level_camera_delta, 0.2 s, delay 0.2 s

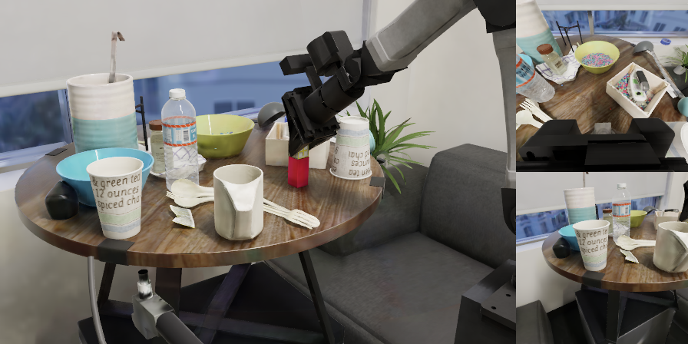R 79 331 977, -48 61 64, 80 0 60, 27. Camera 405, 0 36 93, 100 0 0

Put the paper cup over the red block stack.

R500502500500500500526
